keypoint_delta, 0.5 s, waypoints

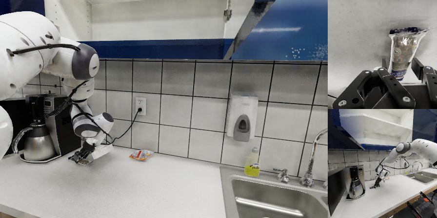R -457 467 861, -54 81 22, -37 0 -93, 48. Camera 483, 1 17 99, 100 -5 0

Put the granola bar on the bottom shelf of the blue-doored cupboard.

R500501500484500455519500544
